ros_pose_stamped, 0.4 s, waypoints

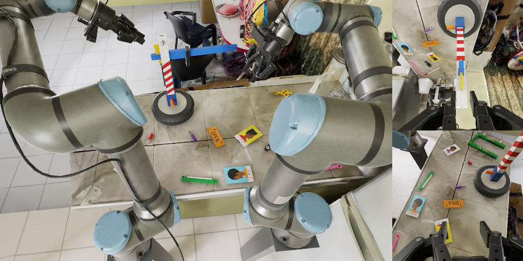R 499 -197 330, -11 49 -87, 96 28 3, 60. L 623 202 439, 6 -73 -68, 100 9 -1, 27. Camera -155 49 945, 56 -3 -83, -9 -100 -3
right_pose: {position: {x: 0.4994, y: -0.1966, z: 0.3304}, orientation: {x: -0.579, y: -0.774, z: -0.166, w: 0.198}}
right_gripper: {position: 0.0597}
left_pose: {position: {x: 0.6235, y: 0.2020, z: 0.4385}, orientation: {x: 0.619, y: 0.676, z: -0.273, w: 0.293}}
left_gripper: {position: 0.0267}

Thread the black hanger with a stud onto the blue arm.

right_pose: {position: {x: 0.4330, y: -0.2792, z: 0.2215}, orientation: {x: -0.552, y: -0.811, z: -0.117, w: 0.154}}
right_gripper: {position: 0.0598}
left_gripper: {position: 0.0262}
